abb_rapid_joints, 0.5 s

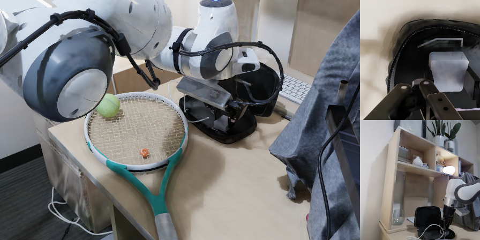R joints -16 70 16 -54 -20 135 7, 826 -101 30, 21 -2 -98, 14 99 0, 39. Camera 37 -460 604, 70 45 -55, 54 -84 0
MoveAbsJ [-16.2,69.8,16.3,-54.1,-20.1,134.9,7.3], vmax, fine, tool0;
g_MoveTo 39.3;

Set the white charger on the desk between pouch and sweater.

MoveAbsJ [-17.4,63.6,16.8,-60.5,-19.6,134.2,7.6], vmax, fine, tool0;
g_MoveTo 0.2;
